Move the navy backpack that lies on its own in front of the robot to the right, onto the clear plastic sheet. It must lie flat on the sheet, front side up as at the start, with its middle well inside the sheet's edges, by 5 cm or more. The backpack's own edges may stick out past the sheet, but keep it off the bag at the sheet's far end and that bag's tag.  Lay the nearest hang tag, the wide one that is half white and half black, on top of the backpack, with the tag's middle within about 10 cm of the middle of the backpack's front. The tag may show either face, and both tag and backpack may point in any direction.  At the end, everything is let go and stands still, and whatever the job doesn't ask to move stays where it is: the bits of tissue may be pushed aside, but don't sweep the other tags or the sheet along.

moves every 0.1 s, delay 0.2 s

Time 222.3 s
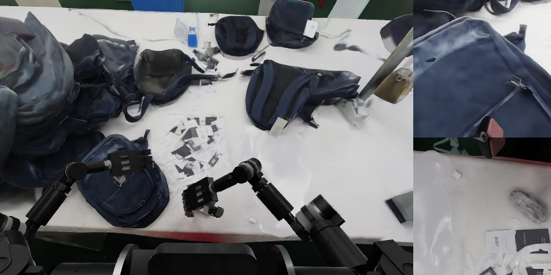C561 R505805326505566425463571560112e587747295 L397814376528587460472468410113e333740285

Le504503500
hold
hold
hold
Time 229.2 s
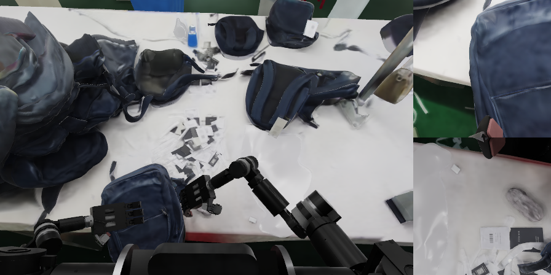C561 R504805328508566425460571558113e583744298 L383804306530575442474447419113e309727233

L436490509493497500500
L438490509493497500500
L438490509493498500500
L439490510493498500500
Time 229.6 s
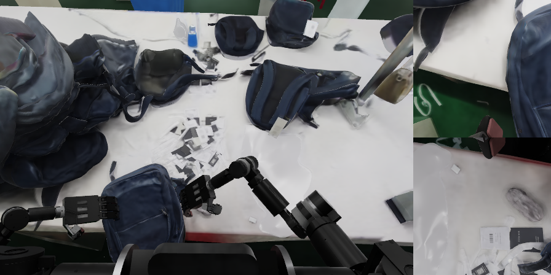C561 R504805328508566425460571558113e583744298 L359800309531569435476440424113e304718235

L449496509495498500500
L458503507496499499500
L472518504
L483530503
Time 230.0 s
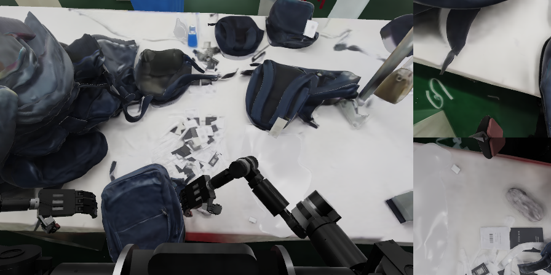C561 R504805328508566425460571558113e583744298 L335799312532563429477433430113e303718240

L490525500
L495516500
L498507500
hold
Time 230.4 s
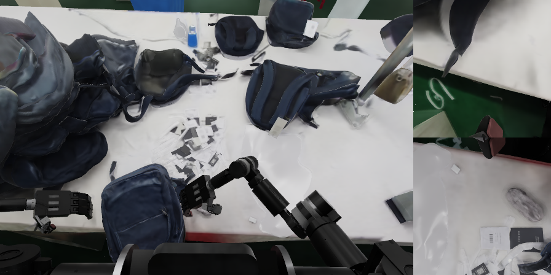C561 R504805328508566425460571558113e583744298 L330809312533563429477433430113e306723244

hold
hold
R498502496501500498500 L504504500
R495504493502501496500 L507508501
R493511490502501494500 L508518500500501501500
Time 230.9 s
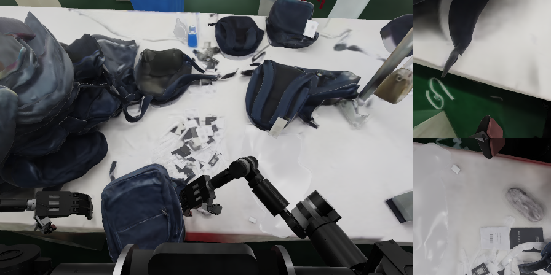C561 R504806327509566426462571559112e581744297 L331811313533563429477433430113e307725245

R493519488502501493500 L508526500
R495524492501500497500 L505527499
R498527497 L502527499
R494519498 L508518500
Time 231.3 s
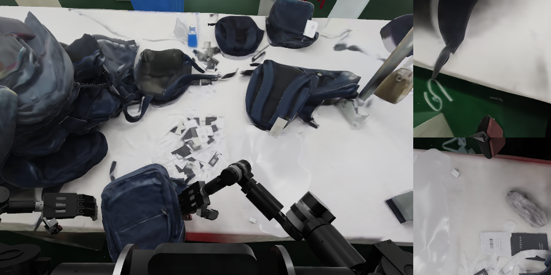C561 R501813324513567427467572561113e577743295 L333820313532563429477433430113e309728246

R488510499 L515508500
R485503500 L515502499
R484499499 L515499499
R486498499 L513498500
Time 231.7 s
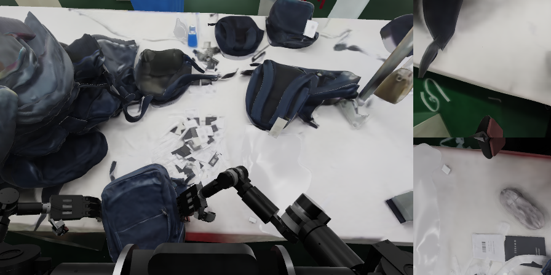C561 R497819324513567427467572561112e573742293 L338825313532563429477433430113e311731247

R487497499 L512497500
R489497500 L510497500
R490498500 L509498499
R491498500 L508498499
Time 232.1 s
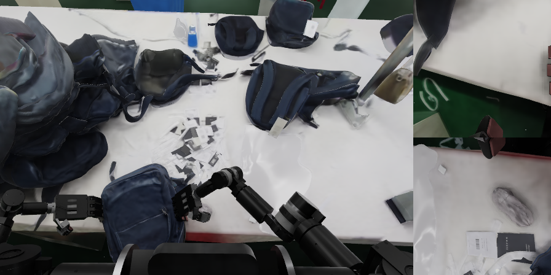C561 R492818323513567427468573561111e567739293 L343824313532563429478433430113e311731246

R491497499 L508498500
R493498500 L507499500
R493499500 L507499500
R494498499 L506499499
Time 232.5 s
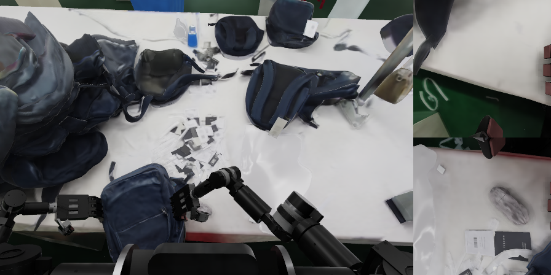C561 R491818324513567427468573561111e566738293 L344823313531563429478433430112e311731245

R494499500 L506500499
R494499500 L506500500
R494499499 L506499500
R494499499 L506499500
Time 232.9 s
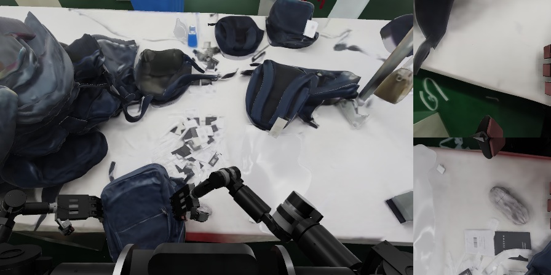C561 R491818324513567427468573561110e565738293 L344823313531563429478433430112e311731245

R494499500 L506499500
R494499500 L506499499
R495498499 L505500499
R495498500 L505500500
R495499500 L505499500
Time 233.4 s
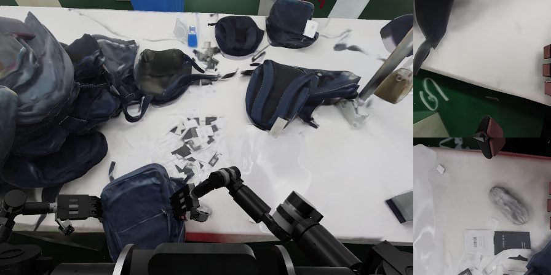C561 R491818323513567427468573561110e565738293 L344823313531563429478433430111e311731245

R495499500 L505499499
R495499500 L505500500
R495499500 L505500500
R495498499 L505500499
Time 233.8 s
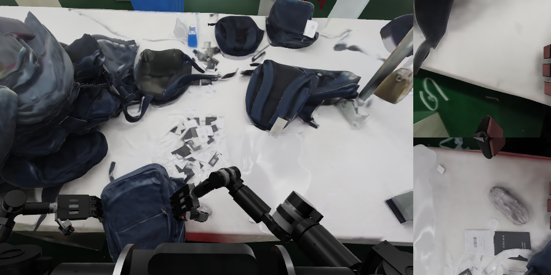C561 R491818324513567427468573561110e565738293 L344823313531563429478433430111e311731245

R497494500 L506495500
R498490501 L508491500
R501486501 L510486501
R504483501 L512483501
R506482502 L513482501
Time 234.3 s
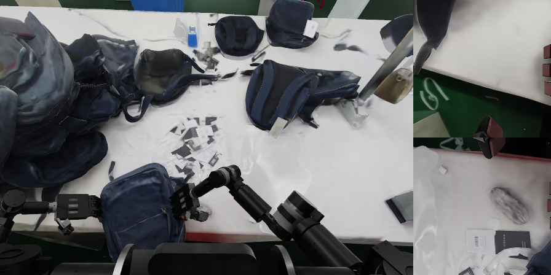C561 R492813323513567427468573561110e568738295 L345819313532563429478432430111e310729245

R506482503 L514482502
R508484503 L515484502
R510485503 L518485502
R513489504 L520489503500501499500
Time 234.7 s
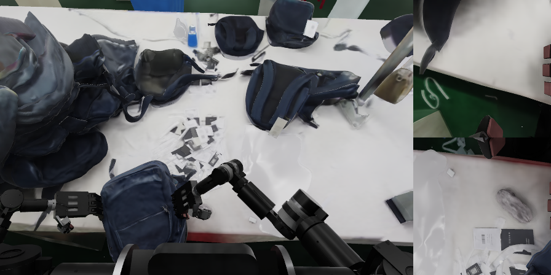C561 R495806324513567427468573561111e572739297 L349811314532563429478432430111e309727244

R515492504 L523492504
R516495504 L524495504
R517498504 L525497504
R517499503 L526498504
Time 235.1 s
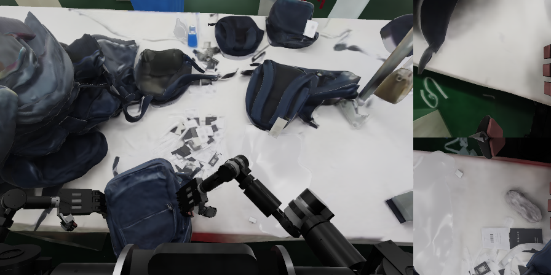C561 R503803326513567427468573561111e579741298 L356809315532563429477432430112e309728245

R517499503 L525499504
R517500504e510507496 L525500504
R517500504e510507496 L525499504
R516499503 L525499503
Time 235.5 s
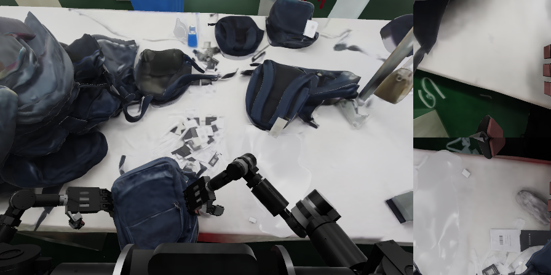C561 R510803327513567427468573561111e584744298 L363809317532563429477433430112e311731247

R517499504 L525499504
R517500504 L525499504
R517500503500501500500 L525499504500501500500
R517499503 L525499504
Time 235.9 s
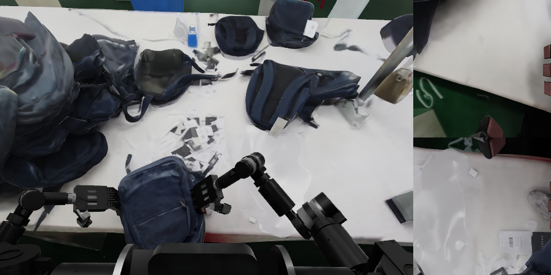C561 R519803329513567427468573561111e590746297 L372809319531563429477432430112e314734250

R517499504 L524499504
R517500504 L524499503
R517500504 L525499504
R517499503 L525499504
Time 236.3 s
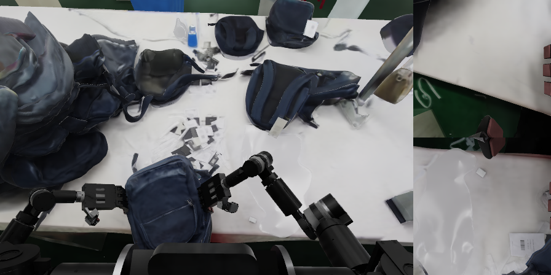C561 R527803330513567427469573561111e596747297 L380809321531563429477432430112e317737254

R517499503 L525499504
R517500504 L524499504
R517500504e509504495 L524499504e507505511
R517499504e509504495 L524499504e507505511
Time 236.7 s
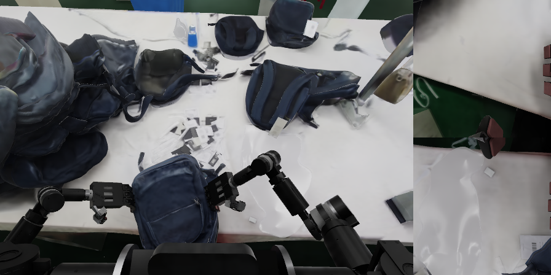C561 R534803332513567427469573561111e601748297 L388809322531563429477432430112e320740257

R517499503 L524499504
R517500503 L525499504
R517500504 L525499504
R517500504 L524499504
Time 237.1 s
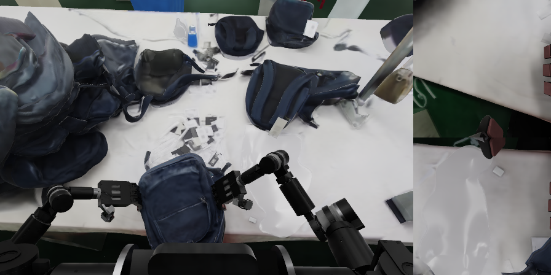C561 R542803333513567427469573561111e606749296 L395809324531563429477432430112e323742261

R517500503 L524499504501502499500
R517499503 L524499504
R517499504 L525499503
R517500504 L526498503
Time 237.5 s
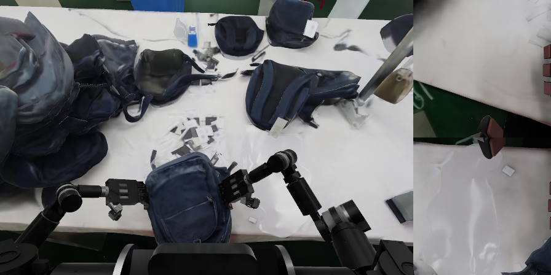C561 R550803335513567427469573561111e612750295 L403809326530563429476433430112e328745265

R517500503 L526498504
R518499503500501501500 L526499504
R518499504 L526499504
R517500504 L526499503
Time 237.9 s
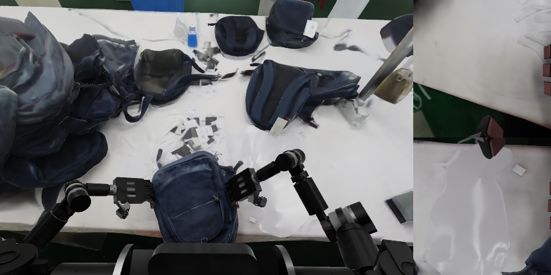C561 R559803336512567427469573561111e618750294 L413809328530563429476433430112e334748269

R517500504 L525499503
R517500503 L526499504
R517500503 L525499504
R517499504 L525498503
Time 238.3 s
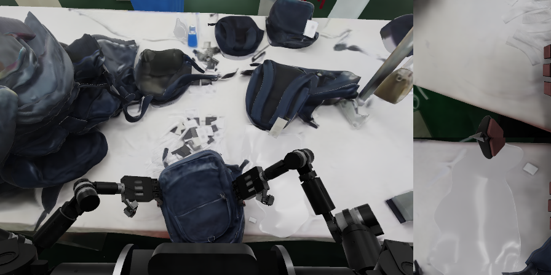C561 R566803338512567427469573561111e622750294 L420809329530563429476433430112e339750272

R517499504 L525498503
R514500503 L522499503
R510500502 L518499502
R504499501e498501498 L512499501
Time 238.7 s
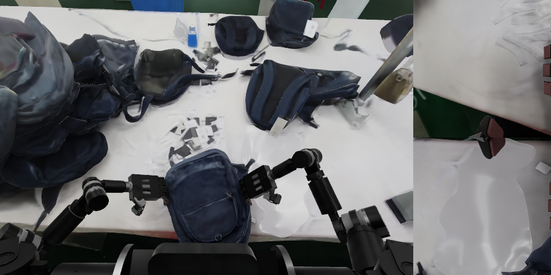C561 R574803339512567427469573561111e626749293 L428809331530563429476433430112e344752275

Re496502498 L508499500
R498500500 L505499499
R498500500 L505499500
R498499500 L505499500
